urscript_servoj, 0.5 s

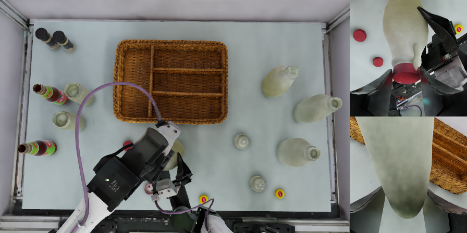R joints 71 107 33 66 53 -16, 261 15 101, 95 31 -6, 31 -88 37, 48. L joints -40 103 114 -84 6 -7, 252 65 239, 16 -28 -95, -56 -81 15, 38. Camera 302 1 1008, 11 0 -99, 1 -100 0
servoj([1.2461, 1.8601, 0.5780, 1.1595, 0.9193, -0.2801]) # right
rq_move(113) # right
servoj([-0.7008, 1.8011, 1.9860, -1.4600, 0.1024, -0.1303]) # left
rq_move(142) # left

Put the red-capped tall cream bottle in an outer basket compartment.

servoj([1.2475, 1.8520, 0.5771, 1.1681, 0.9192, -0.2755]) # right
rq_move(165) # right
servoj([-0.8318, 1.7283, 1.9058, -1.4303, 0.0266, 0.8361]) # left
rq_move(147) # left
